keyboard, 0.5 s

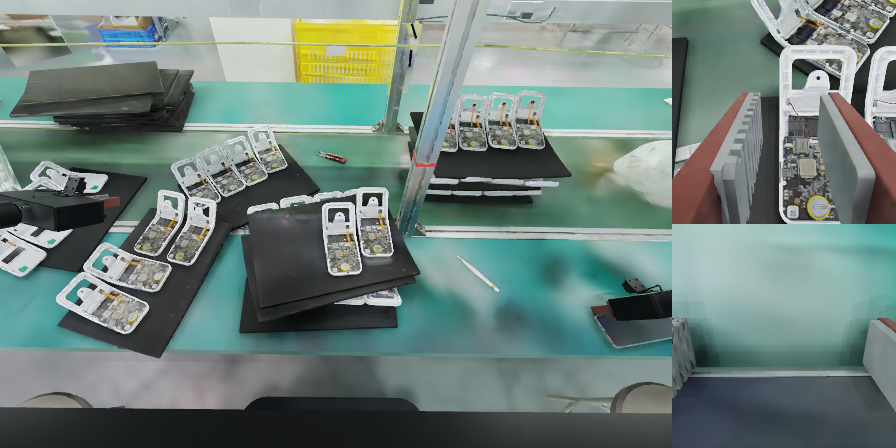R 631 678 296, -4 95 32, 99 -1 16, 65. L -495 526 473, 24 63 74, 96 -4 -28, 21. Base. Head 0 52. Camera 697, 1 79 62, 100 -1 0

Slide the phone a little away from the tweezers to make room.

R> d1 f1 s39 q11 x1 L> x1
